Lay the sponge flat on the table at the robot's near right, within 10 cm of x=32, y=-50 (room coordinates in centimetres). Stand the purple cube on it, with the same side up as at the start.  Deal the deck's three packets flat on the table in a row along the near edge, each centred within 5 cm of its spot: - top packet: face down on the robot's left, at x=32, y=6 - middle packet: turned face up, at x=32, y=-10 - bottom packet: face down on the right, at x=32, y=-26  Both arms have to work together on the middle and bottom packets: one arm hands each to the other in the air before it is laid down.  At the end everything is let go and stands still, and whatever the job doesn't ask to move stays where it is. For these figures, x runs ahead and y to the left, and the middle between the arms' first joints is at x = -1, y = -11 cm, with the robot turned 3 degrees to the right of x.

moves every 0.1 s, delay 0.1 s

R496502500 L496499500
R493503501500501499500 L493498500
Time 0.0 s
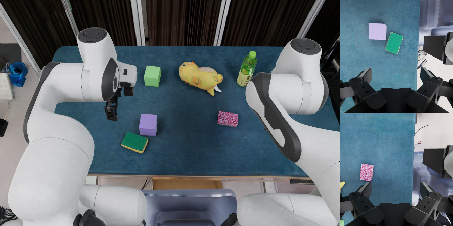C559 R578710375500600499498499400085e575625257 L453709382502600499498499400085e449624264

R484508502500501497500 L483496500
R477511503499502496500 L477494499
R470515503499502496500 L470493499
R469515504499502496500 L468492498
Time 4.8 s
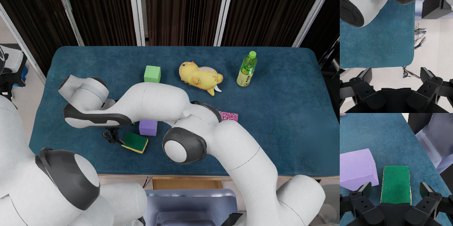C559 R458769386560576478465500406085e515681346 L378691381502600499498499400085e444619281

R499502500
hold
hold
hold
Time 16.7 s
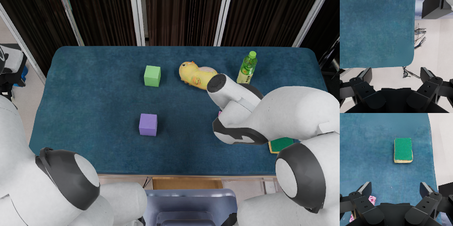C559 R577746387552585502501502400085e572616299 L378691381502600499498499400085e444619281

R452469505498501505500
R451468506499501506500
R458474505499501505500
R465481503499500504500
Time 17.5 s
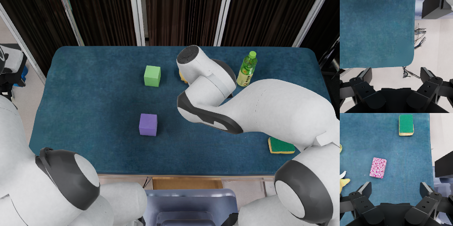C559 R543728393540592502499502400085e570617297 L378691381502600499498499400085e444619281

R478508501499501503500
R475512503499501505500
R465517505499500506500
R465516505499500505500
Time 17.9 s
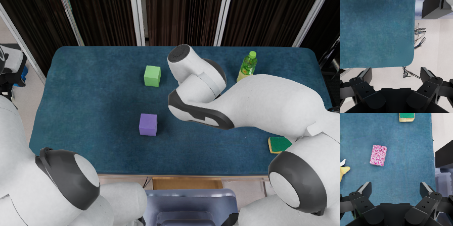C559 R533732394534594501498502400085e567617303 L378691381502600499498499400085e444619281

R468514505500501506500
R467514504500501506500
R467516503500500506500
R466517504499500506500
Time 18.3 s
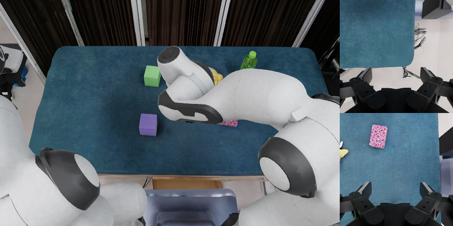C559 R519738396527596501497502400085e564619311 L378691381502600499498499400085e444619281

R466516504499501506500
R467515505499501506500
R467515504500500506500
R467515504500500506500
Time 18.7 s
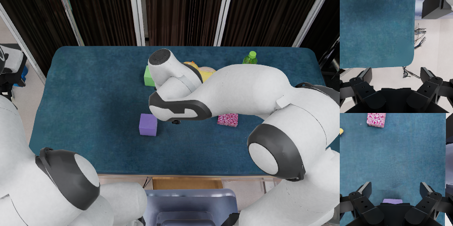C559 R506745398518598500497501400085e560622320 L378691381502600499498499400085e444619281

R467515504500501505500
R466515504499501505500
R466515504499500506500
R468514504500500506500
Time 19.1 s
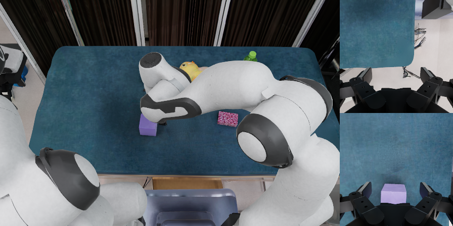C559 R493752400511599500496501400085e556626327 L378691381502600499498499400085e444619281

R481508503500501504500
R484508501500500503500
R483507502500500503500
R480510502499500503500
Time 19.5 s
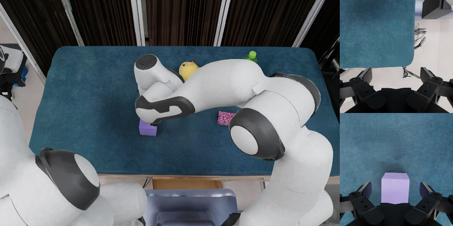C559 R484756402505600501495501400085e553629332 L378691381502600499498499400085e444619281

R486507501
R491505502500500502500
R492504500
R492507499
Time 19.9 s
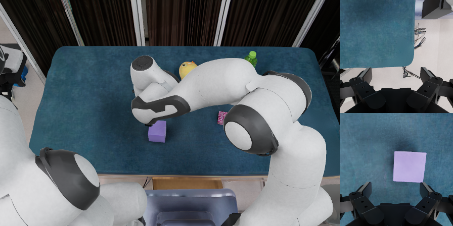C559 R479759402502600501495501400085e551632335 L378691381502600499498499400085e444619281

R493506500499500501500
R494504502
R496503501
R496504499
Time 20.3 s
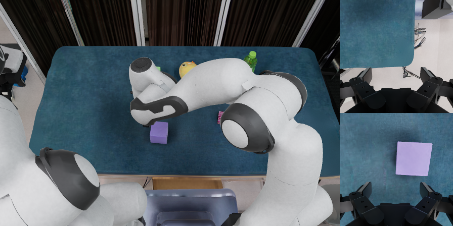C559 R477761403501600500495500400085e550633337 L378691381502600499498499400085e444619281

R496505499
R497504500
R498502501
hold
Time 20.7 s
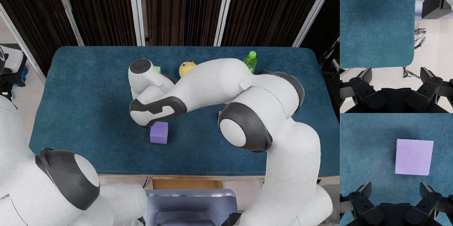C559 R476763403501600500495500400085e549634338 L378691381502600499498499400085e444619281

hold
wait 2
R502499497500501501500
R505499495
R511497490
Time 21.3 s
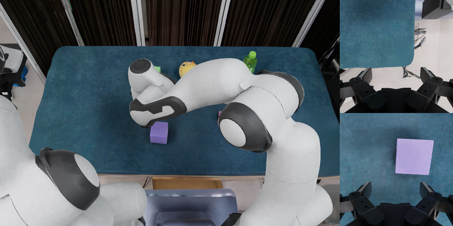C559 R476763402501600500494500400085e550634337 L378691381502600499498499400085e444619281

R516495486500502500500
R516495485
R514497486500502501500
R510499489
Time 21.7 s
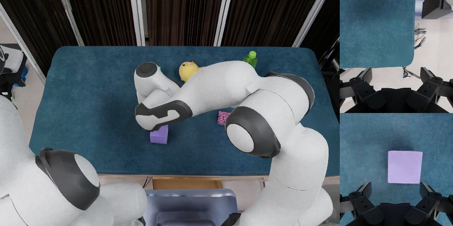C559 R482761397501600500492500400085e552630333 L378691381502600499498499400085e444619281

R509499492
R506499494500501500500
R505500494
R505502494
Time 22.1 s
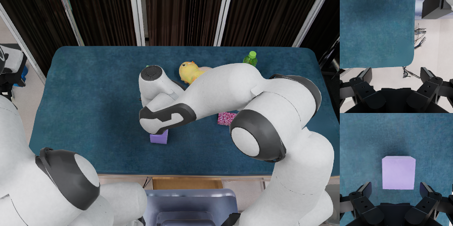C559 R485761394501600500490500400085e554628330 L378691381502600499498499400085e444619281

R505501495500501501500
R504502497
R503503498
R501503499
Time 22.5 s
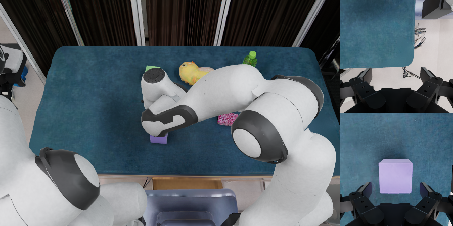C559 R487762393501600500489500401085e554628330 L378691381502600499498499400085e444619281

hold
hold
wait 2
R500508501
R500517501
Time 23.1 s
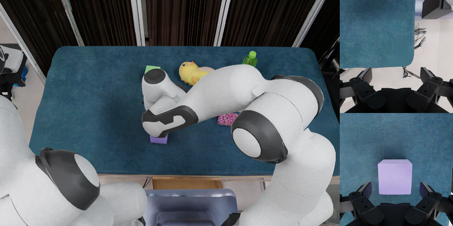C559 R487763393500600500489500401085e554628330 L378691381502600499498499400085e444619281

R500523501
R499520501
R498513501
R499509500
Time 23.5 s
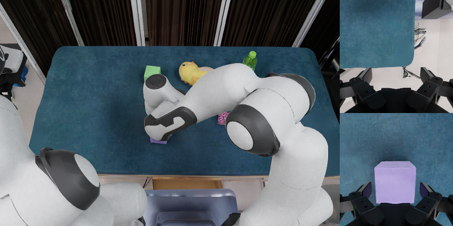C559 R487771393500600500489500401085e552631335 L378691381502600499498499400085e444619281

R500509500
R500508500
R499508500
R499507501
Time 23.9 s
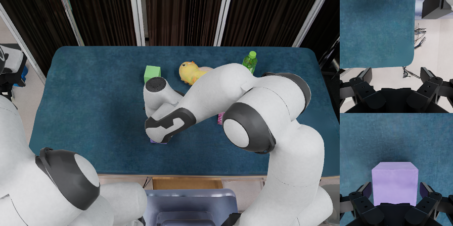C559 R487775393500600500489500401085e551633337 L378691381502600499498499400085e444619281

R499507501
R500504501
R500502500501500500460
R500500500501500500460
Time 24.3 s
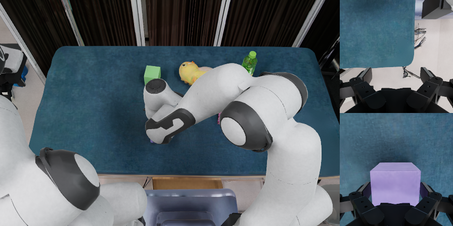C559 R487777393500600500489500401083e550634338 L378691381502600499498499400085e444619281

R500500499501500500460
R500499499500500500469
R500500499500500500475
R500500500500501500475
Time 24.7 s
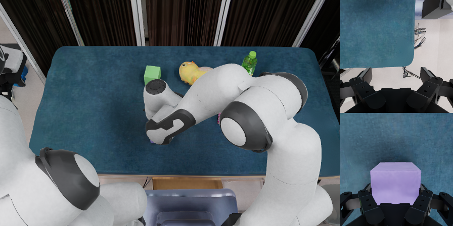C559 R487777393500600500490500401065e550634338 L378691381502600499498499400085e444619281

R500500500500500500475
hold
hold
hold
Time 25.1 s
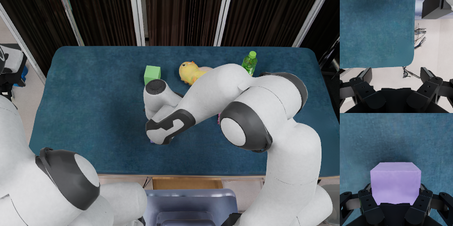C559 R487777393500600500490500401065e550634337 L378691381502600499498499400085e444619281

hold
R500495500
R500490500
R504479499
R507471498
R519463497
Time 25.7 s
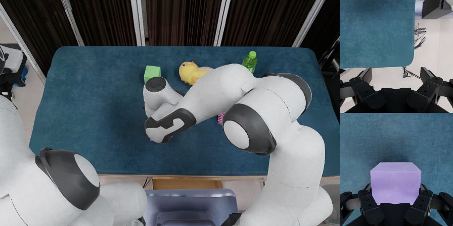C559 R487772393500600501489501401065e552631334 L378691381502600499498499400085e444619281

R527461497
R537463495
R541465495500499500490
R539475494
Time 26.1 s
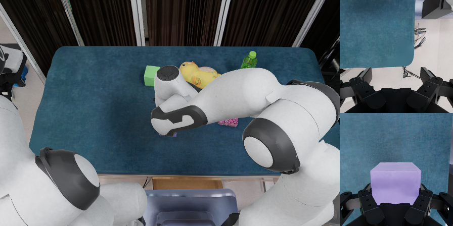C559 R499756392500600501490501401065e560623321 L378691381502600499498499400085e444619281

R535482495499499500490
R523492496
R525496498499499500490
R530498497
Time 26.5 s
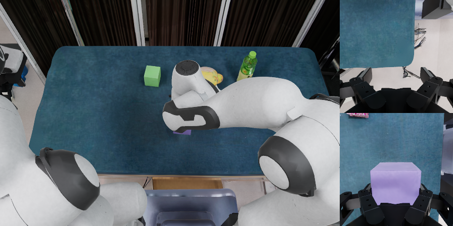C559 R512749391500600500491500400065e565619310 L378691381502600499498499400085e444619281

R538499496500498500490
R537499497
R534500496
R535501496
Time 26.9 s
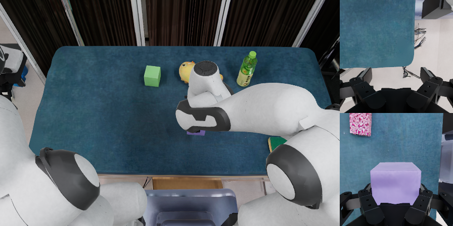C559 R526749390500600500492500400065e568617304 L378691381502600499498499400085e444619281

R536500497500499500490
R536500497
R535500497500498500490
R535501497
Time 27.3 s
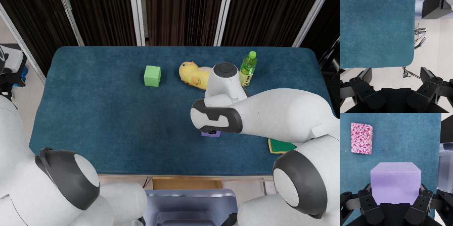C559 R541749388500600500493500400065e571617299 L378691381502600499498499400085e444619281

R535503497
R536505497501499500490
R536505497
R536505497500498499490
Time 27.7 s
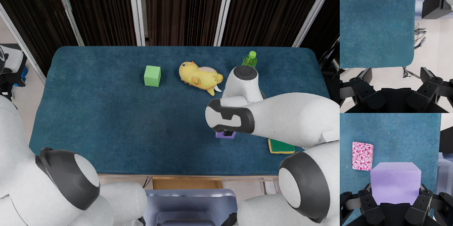C559 R555751387500600500494500400065e573616296 L378691381502600499498499400085e444619281

R536505497
R536505497
R537506497501499500490
R536505497
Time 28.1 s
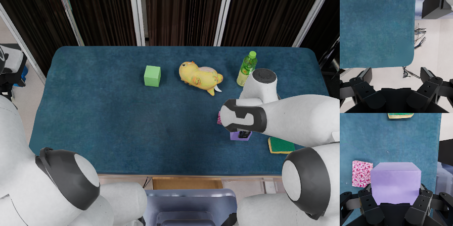C559 R570753386500600500496500400065e575616295 L378691381502600499498499400085e444619281

R536505497500498500490
R536505497
R536506497
R536507498500498499490
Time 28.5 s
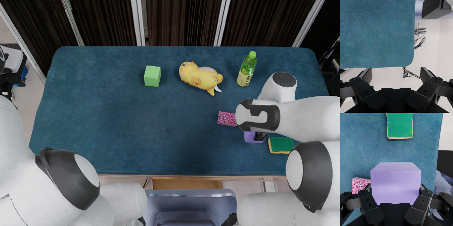C559 R584755384499600500497500400065e577616295 L378691381502600499498499400085e444619281

R536506498
R537506498
R537506497
R537506497500498500490
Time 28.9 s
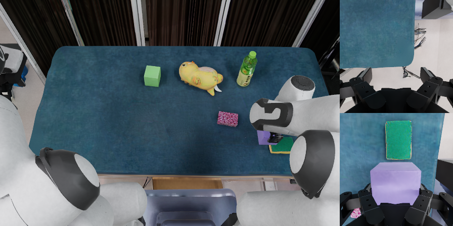C559 R599757383500600500499500400065e579616298 L378691381502600499498499400085e444619281

R535506498
R534506499
R521504500
R515509499
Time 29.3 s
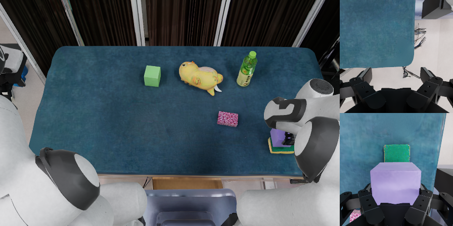C559 R613760382500600501500501400065e582617303 L378691381502600499498499400085e444619281

R512512499
R514513499
R509512501
R502510502
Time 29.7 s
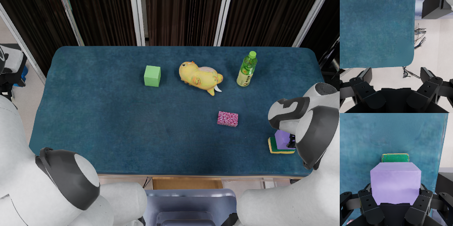C559 R618764381500600500500500400065e584618308 L378691381502600499498499400085e444619281

R501511501
R501509501
R501507501
R501505501
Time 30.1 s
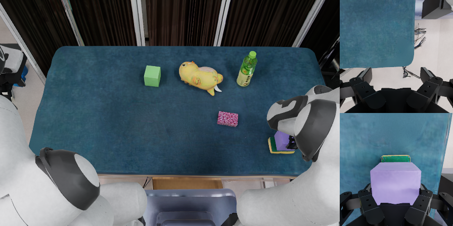C559 R618767381500600500500500400065e585619312 L378691381502600499498499400085e444619281

R501506501
R500506501
R500506501
R500504501
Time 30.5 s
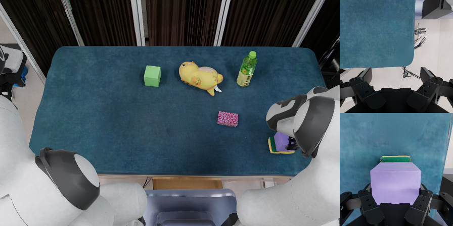C559 R618770381500600500500500400065e585619314 L378691381502600499498499400085e444619281

R500502501
hold
hold
R500500501500499500519
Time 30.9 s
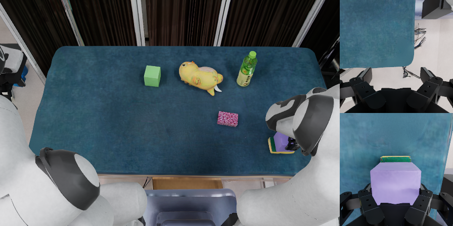C559 R618770381500600501500501400065e585620315 L378691381502600499498499400085e444619281

R500500501500499500519
R500500501500499500519
R500501500500500500511
R500497500
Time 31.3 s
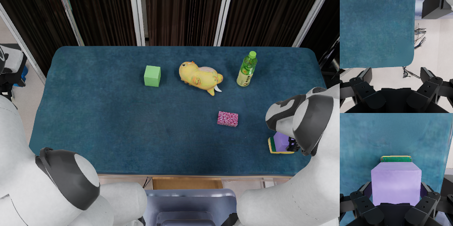C559 R618770381500600501501501400083e585620315 L378691381502600499498499400085e444619281

R500492500
R500481500
R500473498
R497471500
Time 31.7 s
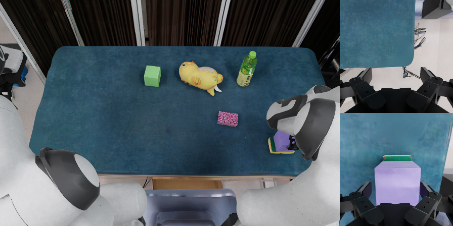C559 R618766382500600501501501400084e584619311 L378691381502600499498499400085e444619281

R494474501
R485485507499501499487
R480493510499502499487
R474503514499502500491
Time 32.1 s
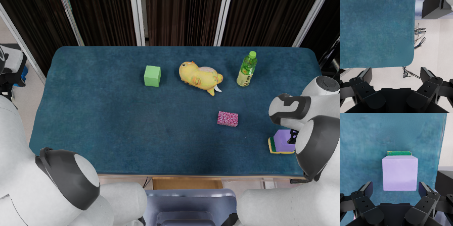C559 R614757384500600501500501400076e582617303 L378691381502600499498499400085e444619281

R474508515500502500500
R473509517500503500500
R472509517
R472508517500502500500
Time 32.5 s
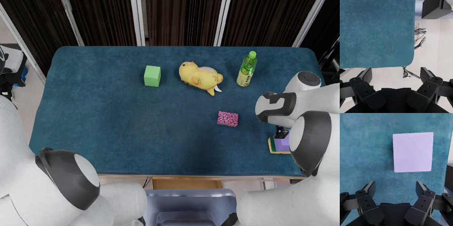C559 R603760390500600500496500400071e581618308 L378691381502600499498499400085e444619281

R474508517500503500500
R473509516500503500500
R472508516500503500500
R472508517
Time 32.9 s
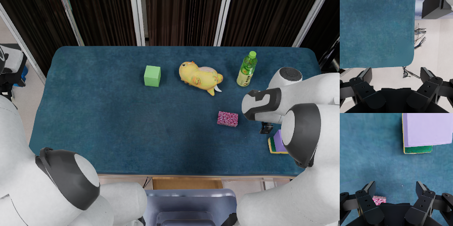C559 R592763397500600500492500400071e579619315 L378691381502600499498499400085e444619281

R473508516500502500500
R473508517500503500500
R473508517500503500500
R473508517500503500500
